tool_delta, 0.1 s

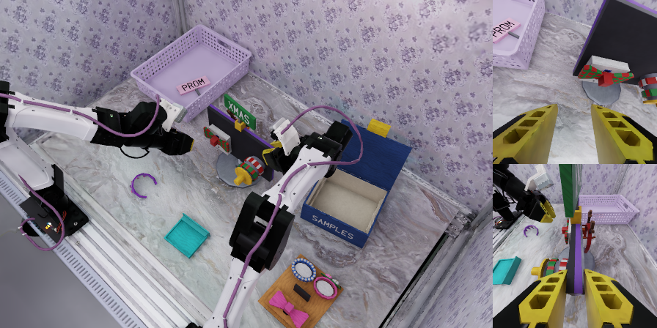R 57 880 645, -66 47 58, 66 -1 75, 19. L -178 936 723, 60 67 44, 74 -26 -62, 42. Camera 1057, 0 82 57, 100 1 0

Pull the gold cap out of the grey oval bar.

R500500500500500499499 L478563490493480490499
